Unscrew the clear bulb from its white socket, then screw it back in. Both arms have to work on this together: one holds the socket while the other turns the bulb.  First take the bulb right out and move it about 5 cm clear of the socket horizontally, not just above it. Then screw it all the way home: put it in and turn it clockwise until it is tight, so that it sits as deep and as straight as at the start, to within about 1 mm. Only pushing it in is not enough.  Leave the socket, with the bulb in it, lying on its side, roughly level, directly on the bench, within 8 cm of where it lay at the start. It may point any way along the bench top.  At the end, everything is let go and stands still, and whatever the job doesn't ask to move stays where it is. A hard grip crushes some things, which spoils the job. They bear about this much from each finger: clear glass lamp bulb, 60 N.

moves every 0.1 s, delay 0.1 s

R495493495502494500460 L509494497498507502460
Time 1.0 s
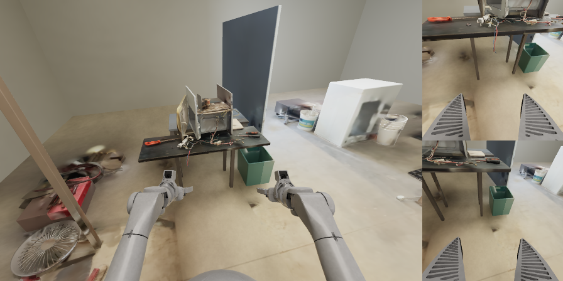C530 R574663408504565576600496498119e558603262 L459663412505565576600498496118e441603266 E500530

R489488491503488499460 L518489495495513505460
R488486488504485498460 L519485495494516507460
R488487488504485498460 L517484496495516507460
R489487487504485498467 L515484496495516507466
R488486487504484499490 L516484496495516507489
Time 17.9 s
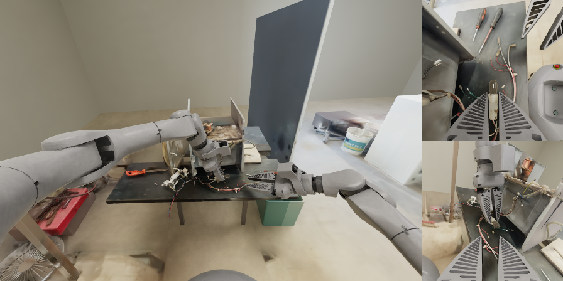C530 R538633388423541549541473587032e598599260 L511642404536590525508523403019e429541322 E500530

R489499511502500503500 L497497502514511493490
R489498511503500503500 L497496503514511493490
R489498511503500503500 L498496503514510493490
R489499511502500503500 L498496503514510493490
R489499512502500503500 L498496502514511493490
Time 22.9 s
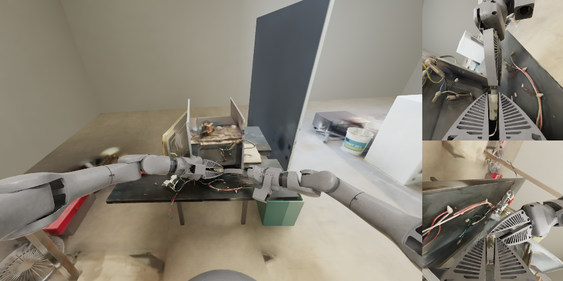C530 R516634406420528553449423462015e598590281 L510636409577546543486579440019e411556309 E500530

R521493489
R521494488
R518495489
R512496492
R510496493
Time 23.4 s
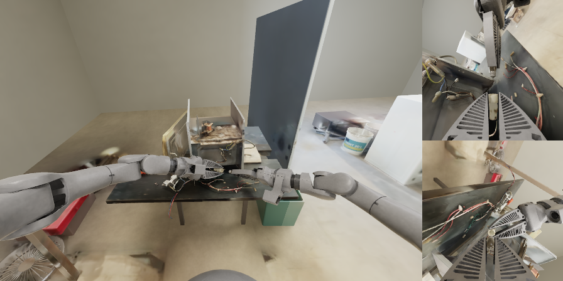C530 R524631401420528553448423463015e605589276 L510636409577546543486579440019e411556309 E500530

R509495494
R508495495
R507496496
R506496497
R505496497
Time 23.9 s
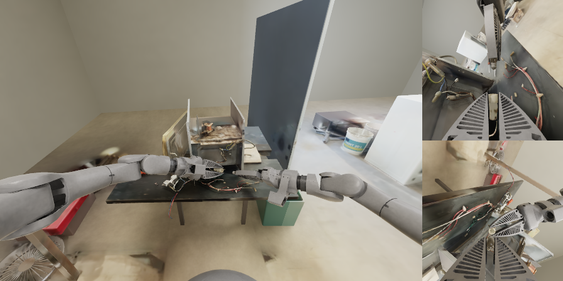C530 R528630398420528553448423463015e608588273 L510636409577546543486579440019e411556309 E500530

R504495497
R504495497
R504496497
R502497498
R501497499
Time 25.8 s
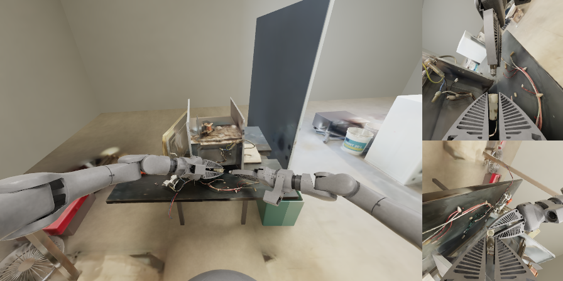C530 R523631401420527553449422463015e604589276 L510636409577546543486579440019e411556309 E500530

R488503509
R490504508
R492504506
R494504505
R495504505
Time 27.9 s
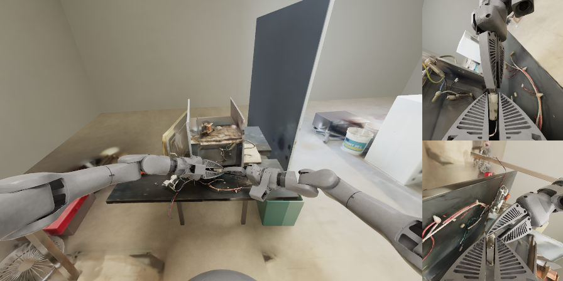C530 R514634407420528553458410484015e594591284 L510636409577546543486579440019e411556309 E500530

R498501500474508516500
R499501500472509518500
R498501500469510519500
R499501500465512522500
R499501499476508515500
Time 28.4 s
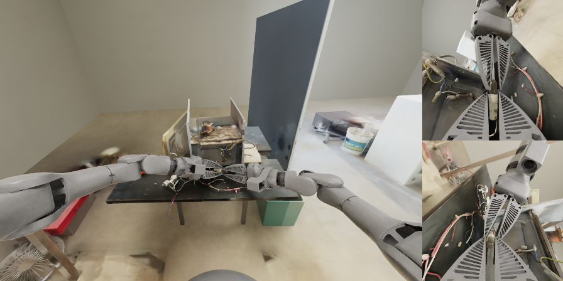C530 R514634408419528552492407537015e587593286 L510636410577546543486579440019e411556309 E500530

R499502499472510518500
R500501500460513525500
R499503499453515529500
R499503499453516529500
R499503499453516529500
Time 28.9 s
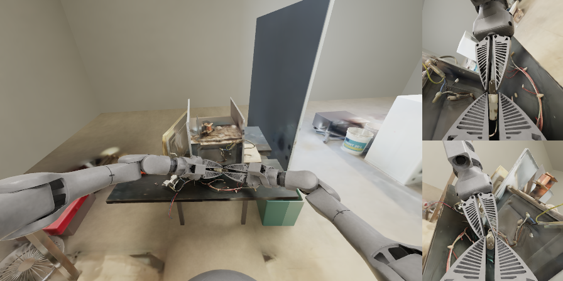C530 R514634408419526552537454581015e580598280 L510636409578546543486579440019e411556309 E500530

R500503498452515529500
R499502498452515529500
R499502498470509518500
R498502498487504507500
R499501499497501502500
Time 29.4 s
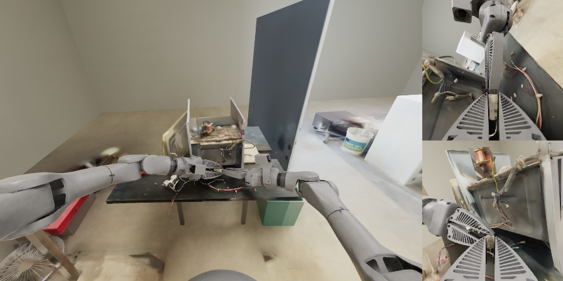C530 R514635407419526553559530575015e574600278 L510637409578547543486579440019e411556309 E500530

hold
hold
hold
hold
R499499499500500500519
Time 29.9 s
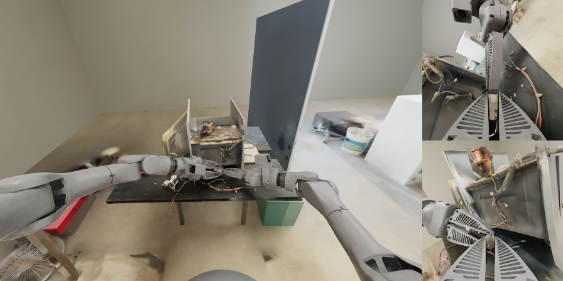C530 R514635407419526553559532574015e574600278 L510637409577547543486579440019e411556309 E500530

R500499499500500500519
R505498496500500500513
R510497494
R519495488
R526493483
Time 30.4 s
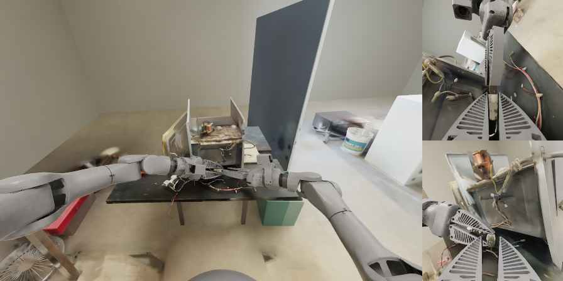C530 R516633406419525553559532574033e575601276 L510636409577546543486579440019e411555308 E500530

R530493480 L500501498495497502490
R531493480 L500503497490493504490
R523496485 L498502499492493504490
R521496485 L497501500491493505490
R523494484 L498503499488491506490
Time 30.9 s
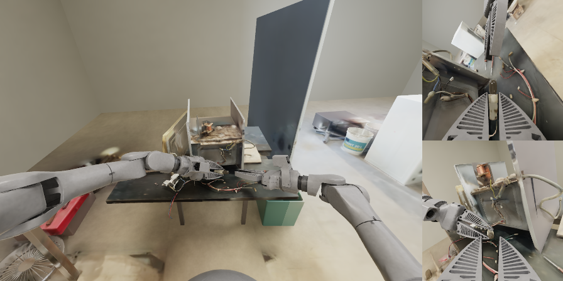C530 R529629397419525553559532574033e583602269 L510638408572555543487571431019e409554308 E500530

R516497489 L499501499487489507490
R505501495 L499501498486489507490
L500500498486490507490
L502500498487490507490
L502500498487490506490
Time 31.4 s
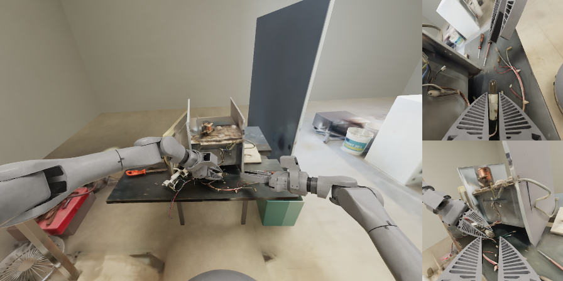C530 R534628394419526553559532574033e586602266 L509640406556573539493551414019e411549311 E500530

L503501497486490506490
L502502497486490507490
L503502496486490507490
L503502496486490507490
L503502496486490507490
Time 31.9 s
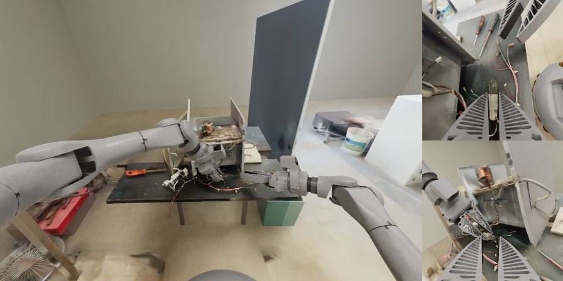C530 R534628394419526553559532574033e586602266 L509642404540588528505528404019e423544319 E500530

L504501497486489507490
L504500497486489507490
L505506497490493504490
L505510499495496502490
L502513497496497502490
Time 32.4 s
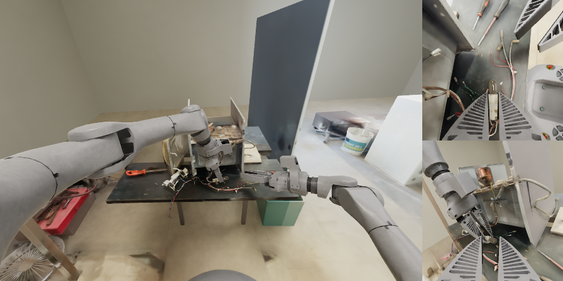C530 R534628394419526553559532574033e586602266 L509645403526595514519509402019e443538326 E500530

L502512496496498502490
L502509497497499501490
Re505498500 L502506499
Re505498500 L501505499
L500506498
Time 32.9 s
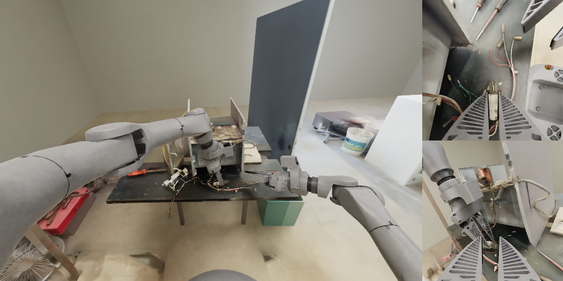C530 R534628394419526553559532574033e586602266 L510649402524596511522505402019e450538327 E500530

L499507499
L499506499
L499505499
L499505499
L499504499
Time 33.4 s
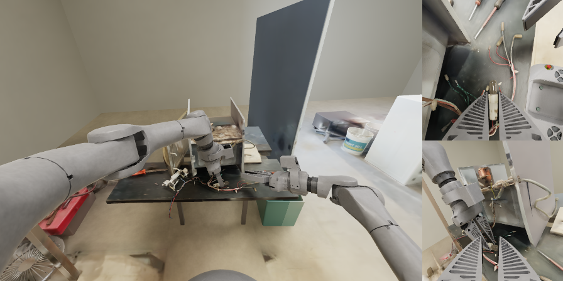C530 R534628394419526553559532574033e587602265 L510651402524596510521505402019e450539326 E500530

L499503499
hold
hold
L499501500500500501515
L499501500500500501515
L500500499500500500514
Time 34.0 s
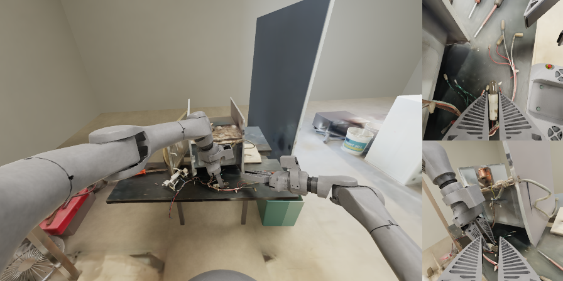C530 R534628394419526553559532574033e587602265 L510652402524597510521505402024e451539326 E500530

hold
hold
hold
hold
L498494499
L497488499
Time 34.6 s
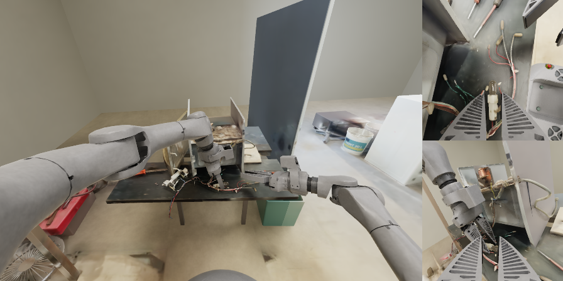C530 R534628394419526553559532574033e587602265 L510652402524597510521505402031e450539326 E500530

L494474498
L492462496
L490456497
L489454497
L493471499
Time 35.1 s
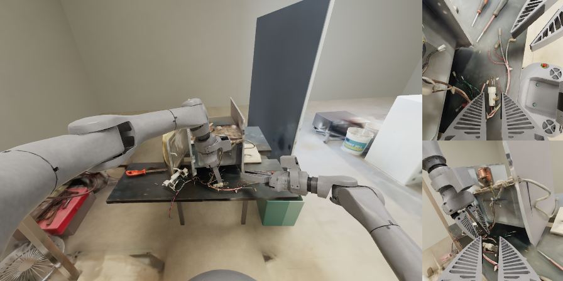C530 R534628394419526553559532574033e587602265 L507638400523597510521505402031e443534326 E500530

L497487501
L500497499
L501498499
L501498499
L501498498
L501499499
hold
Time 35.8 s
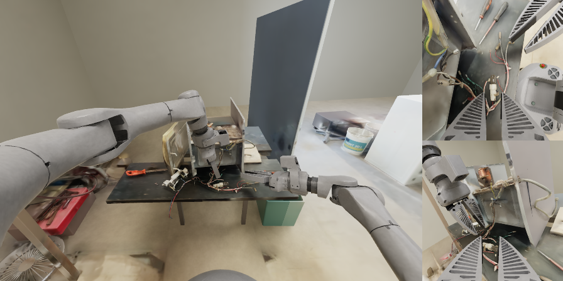C530 R534628394419526553559532574033e587602265 L505633400524597511521505402031e440530326 E500530

hold
hold
hold
hold
hold
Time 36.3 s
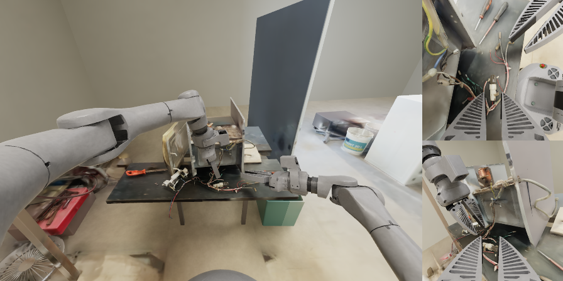C530 R534628394419526553559532574033e587602265 L505633400524597511521505402031e440530326 E500530

hold
hold
hold
hold
hold
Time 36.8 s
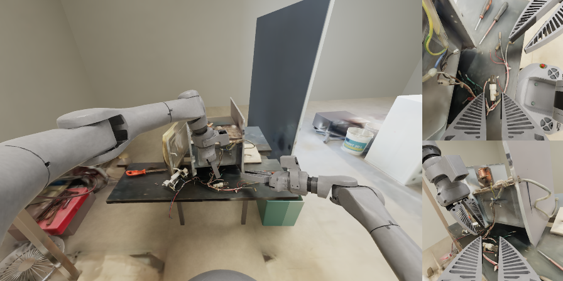C530 R534628394419526553559532574033e587602265 L505633400524597511521505402031e440530326 E500530

hold
hold
hold
hold
hold
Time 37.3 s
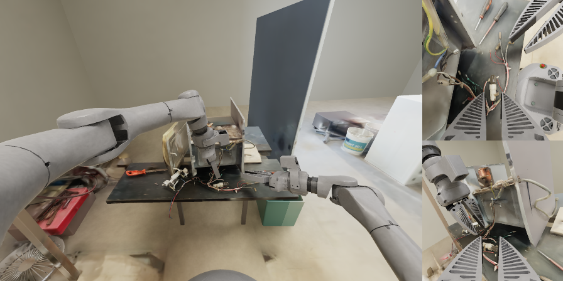C530 R534628394419526553559532574033e587602265 L505633400524597511521505402031e440530326 E500530

done
